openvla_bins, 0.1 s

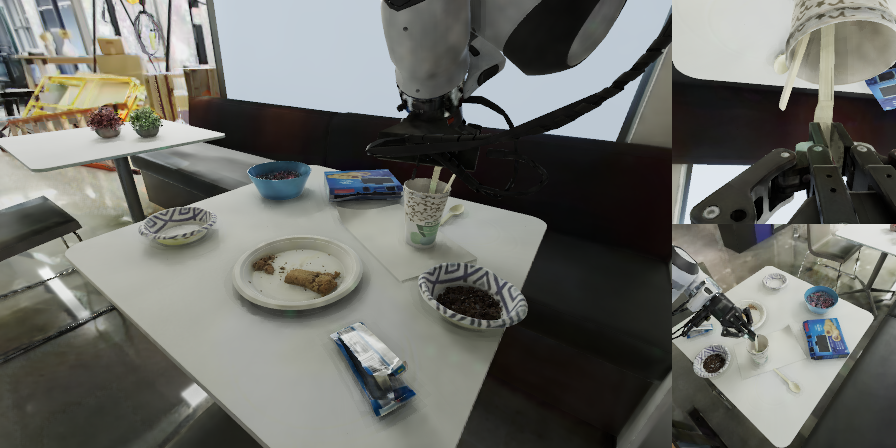R 192 -130 601, 35 29 89, -88 -22 41, 12. Camera 345, 0 -89 -45

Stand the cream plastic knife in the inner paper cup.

128 136 132 128 128 128 9
